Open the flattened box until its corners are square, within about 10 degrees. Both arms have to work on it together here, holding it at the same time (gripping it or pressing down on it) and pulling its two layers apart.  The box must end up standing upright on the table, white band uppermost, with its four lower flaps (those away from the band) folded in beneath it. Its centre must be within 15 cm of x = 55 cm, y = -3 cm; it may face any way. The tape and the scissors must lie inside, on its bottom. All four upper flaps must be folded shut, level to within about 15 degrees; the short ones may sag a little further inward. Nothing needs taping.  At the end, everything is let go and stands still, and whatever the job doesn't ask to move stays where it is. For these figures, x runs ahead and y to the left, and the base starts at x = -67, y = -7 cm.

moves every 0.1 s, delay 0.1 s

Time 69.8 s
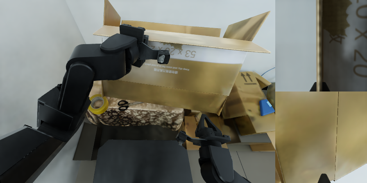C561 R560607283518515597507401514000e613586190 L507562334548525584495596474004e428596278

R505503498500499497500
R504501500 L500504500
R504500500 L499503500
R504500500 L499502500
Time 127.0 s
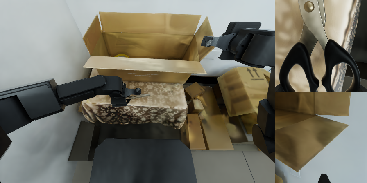C561 R580568340506545589504411545000e618588253 L483640313499599516508516402066e411571280

L493497500
L493497500
L495497500
L497498500
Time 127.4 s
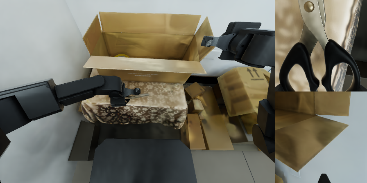C561 R580568340506545589504411545000e618588253 L481640313499599516508516402066e411571280

L499498500
hold
hold
hold
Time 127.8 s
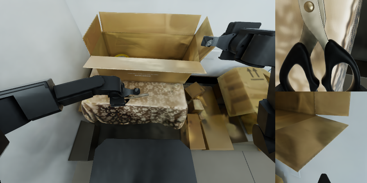C561 R580568340506545589504411545000e618588253 L481640313499599517508517402066e409570279

hold
L500486498507501500490
L500474496515503501490
L503467489516505499490
L506468486516506499490
L505470484516506499490
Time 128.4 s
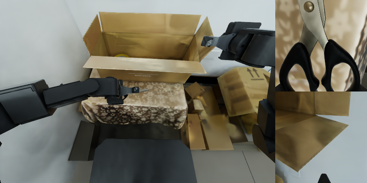C561 R580568340506545589504411545000e618588253 L480629315497592540505540408066e406569277

L505471484515505499490
L505468486515505500490e492493496
L508465488515506499490e495492499
L510455493515507499490
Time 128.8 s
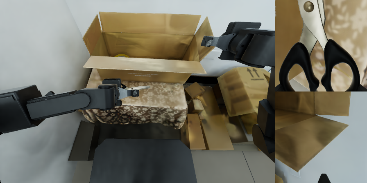C561 R580568340506545589504411545000e618588253 L481614311501577564499564423066e402567274

L511445501516506499490
L511440513517505499490
L500500500500500500490
L500500500500500500490
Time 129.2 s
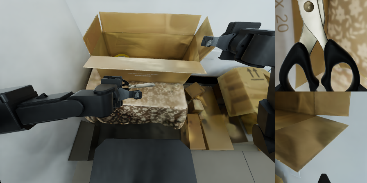C561 R580568340506545589504411545000e618588253 L484605311505570571498571430066e402566274

L503502498
L501503498
L501502498
L500502498
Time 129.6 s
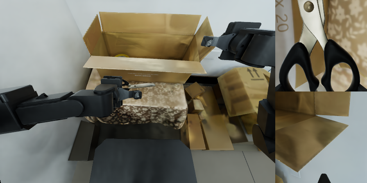C561 R580568340506545589504411545000e618588253 L484605310506570571498571430066e402566275

L513499500498508501490
L525496501497515502490
L531490506497518501490
L536489508498519500490
L533476511500515500490
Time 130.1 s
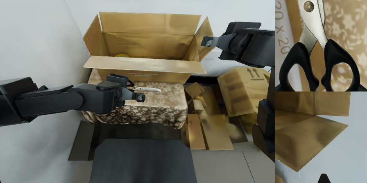C561 R580568340506545589504411545000e618588253 L492603310519573566481569430066e403562280

L531463514500512500490
L525455529503509499490
L518457540504504498490
L507471545
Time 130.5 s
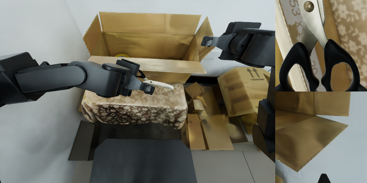C561 R580568340506545589504411545000e618588253 L501590316530573562469568434066e408553289

L506481542
L506485538
L505489540497497501490
L503494542496496501490
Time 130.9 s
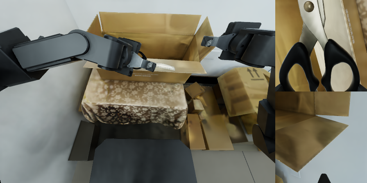C561 R580568340506545589504411545000e618588253 L502582332529573562469568433066e411544294

L503496544496496501490
L502498529496497501490
L503497530497496501490
L505498533496497501490
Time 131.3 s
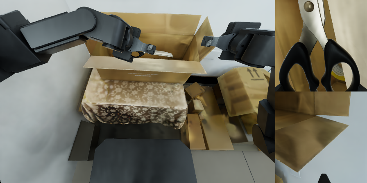C561 R580568340506545589504411545000e618588253 L501582344525577559470564429066e414539298

L504496542496496501490
L503497529497497501490
L501506527494496502490
L502515528490497502490
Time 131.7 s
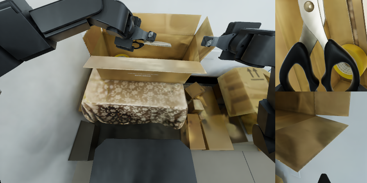C561 R580568340506545589504411545000e618588253 L501581354522579557472561426066e419536301

L501517537490495503490
L499519537489494504490
L498522535489494504490
L499522534489494504490
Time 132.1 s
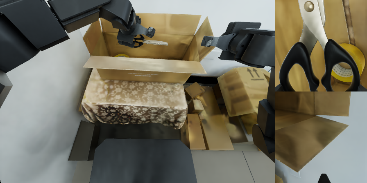C561 R580568340506545589504411545000e618588253 L500588366517587546472549417066e428534306

L499527524489494504490
L500532516490494504490e535507510
L501537509489496504490e536511508
L503527504492496502490
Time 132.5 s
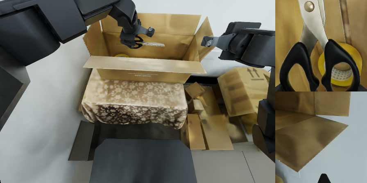C561 R580568340506545589504411545000e618588253 L499600374509594532473533410066e442533310

L503529502493496501490
L503534502492497501490
L502542503491496504490
L504531498493498503490
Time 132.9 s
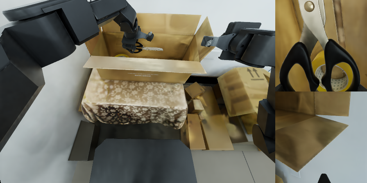C561 R580568340506545589504411545000e618588253 L500611375508597524476525406066e451536312

L502529497497497502490
L500533498
L498544494497498502490
L505532492497500502490
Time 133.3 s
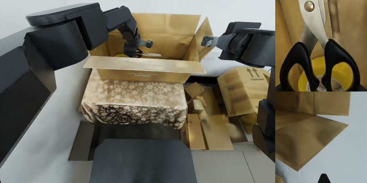C561 R580568340506545589504411545000e618588253 L499623375506597522478522405066e459540312

L507527495498499501490
L504531498
L500534497499498502490
L501531492497498502490
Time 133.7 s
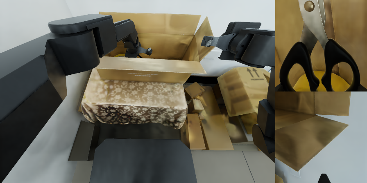C561 R580568340506545589504411545000e618588253 L500634375507598521478522405066e469544311

L502524494
L500517499
L499512499500498503490
Re500503503 L498512498e517509495
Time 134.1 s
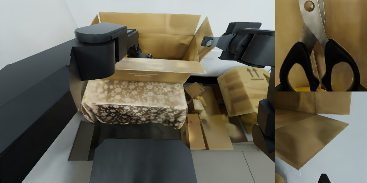C561 R580568340507546589504411546000e618588253 L501639374507598520478521405066e479547309

L500511497
L505511497
R502501500 L505513496
L505514496
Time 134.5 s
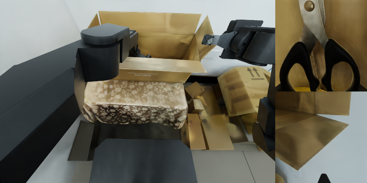C561 R580566340506546589504411546000e618588254 L499640374505598520479520404066e482548308

R501502501 L505512497
R503502500 L505512496
L507509498
R503501501 L506509498
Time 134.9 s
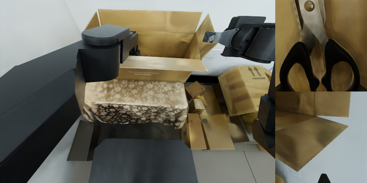C560 R576559344506546589504411546000e614581260 L496636378505598519479520404066e479542312

R503501501 L506508497
R502499501 L506508498
R503498501 L506510496
R502498501 L506508497
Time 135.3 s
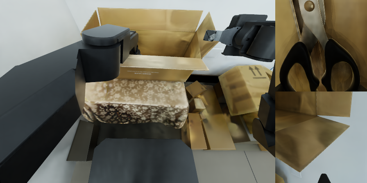C561 R574559342507546589504411546000e612582259 L494637377506598520478520405066e477544311

R504500501 L506507496
R504499501 L506504497
R504499500 L506504497
R503499500 L506504497
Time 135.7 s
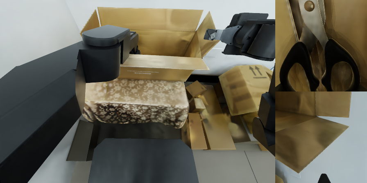C561 R574558342507546589504411545000e612582259 L494637377506598520478520405066e477544311

R503499500 L506504497500501501517
L505503498500501500517
L502502499500500500515
L498502500
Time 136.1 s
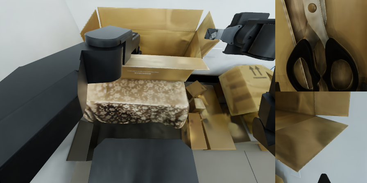C561 R574558342507545589505411545000e612582259 L496638376506598520477520405081e478544310

L499502499
L501502499
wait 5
L501494501
L501477501
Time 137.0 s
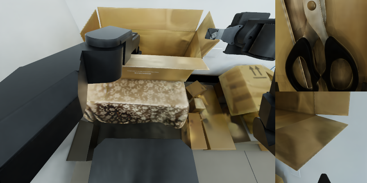C561 R575558343507545589505411545000e612582259 L495638376505598520477520405081e476544311

Re495503498 L500453502
R495497495e496501503 L500430503504499499495e392479515
R494486504504500502500 L502409508508502494495e388477510
R495497501 L500420511508501493484e418480505
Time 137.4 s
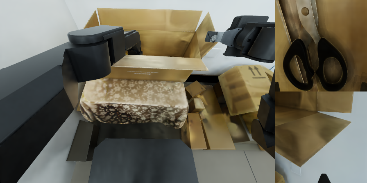C561 R576559343509545589504411545000e611583258 L495630374500598519480519404076e462543313

R494501499 L505419509512502494487e434484499
R493502498 L511424506514502493494
R493502498 L509430502515501494484
R494502499 L502431502517499495484
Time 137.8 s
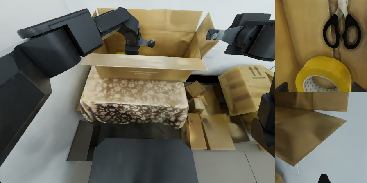C561 R576559343509544589504410544000e611583258 L496605377504594535484535408055e439539313

R496501499 L497433498519499495469
L496436494520499496478
L496438492521499496466
L497440491521498496479
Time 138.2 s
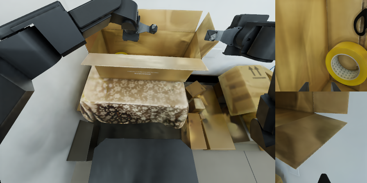C561 R575559342508544589504410544000e610584258 L495582377505581559491559420008e427538310

L497461492512500497493
L497482495504502499500
L495492500
L494492501
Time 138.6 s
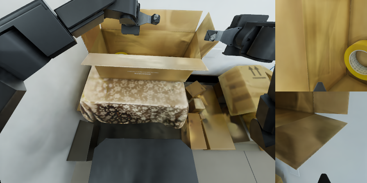C561 R575559342508544589504410544000e610584258 L496574375507575566493567426000e422538308

L494493501
L494493501e495501498
L494495500
L496495502
L497499500
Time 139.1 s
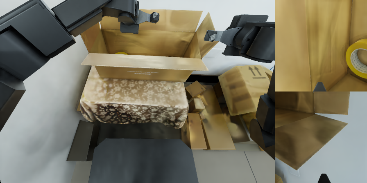C561 R575559342508545589504410544000e610584258 L495572375507574567493567426000e422538308

hold
hold
hold
L502499499501501500500e500504499
L507496496504503499500e501513497
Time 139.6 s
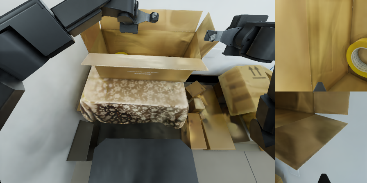C561 R575559342508545589504410544000e610584258 L494571375507573568492568427000e421540307

L515491491506506497500e503525494
L519486487509507495500e505537490
L516480487512506494500e508545486
L512477485513505493500e512551482
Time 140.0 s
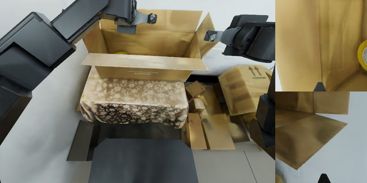C561 R575559342508545589504410544000e610584258 L493568374509565576490576436000e420549304

L500476486514500493500e514554477
L481479487513494494500e514553473
L468485486511491495500e514550469
L460490486509488496500e514544469
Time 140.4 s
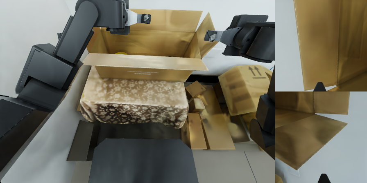C561 R575559342508545589504410544000e610584258 L484561371505548588495588452000e423570294

L460495485506487497500e513536472
L468498486503490498500e513526478
L484498490502494498500e511516487
L499497496501498497500e508507495
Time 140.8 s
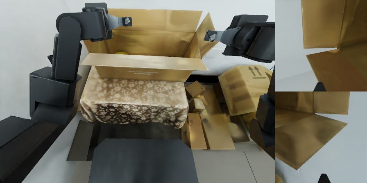C561 R575559342508545589504410544000e610584258 L465560366489541590503591459000e425583283

L508498499
L509499500
L509499500
L509499500
L509499500
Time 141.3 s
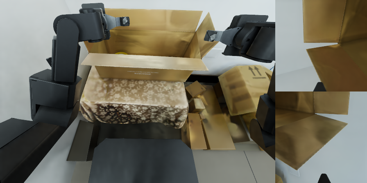C561 R575559342508545589504410544000e610584258 L465560366488541591504591459000e426584282

L507499500
L503499500
hold
hold
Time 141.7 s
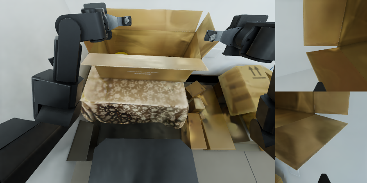C561 R575559342508545589504410544000e611583258 L466560366489541591505591459000e427585282

R508500506 L486500501500498500500
R516500512 L470501503499495500500
R525501515 L459503503498492500500
R531500516500503499500e523482493 L452504503498491501500
R531500515e523482492 L453507504497491501500
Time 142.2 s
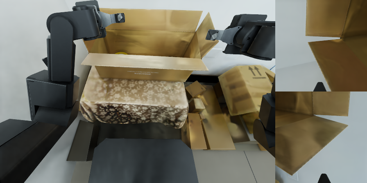C561 R579560347505543590506410543000e614581257 L456559367484541590509591460000e424584280

R530502514499502497500 L454508504497491501500
R527507514 L455512504496492501500
R527510514 L454517504495492501500
R525510510497503499500 L460517503495493501500
